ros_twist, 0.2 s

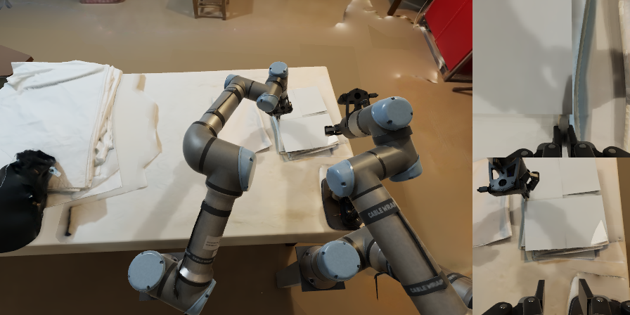R 395 -333 353, 43 3 -90, 6 -100 0, 37. L 687 -217 60, 1 -14 -99, -12 98 -14, 9. Camera -87 34 1096, 47 -3 -88, -5 -100 1

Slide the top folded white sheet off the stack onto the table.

right_twist: {linear: {x: 0.000, y: 0.000, z: 0.000}, angular: {x: 0.00, y: 0.00, z: 0.00}}
right_gripper: {position: 0.036}
left_twist: {linear: {x: -0.001, y: 0.003, z: 0.019}, angular: {x: 0.00, y: 0.03, z: 0.00}}
left_gripper: {position: 0.036}
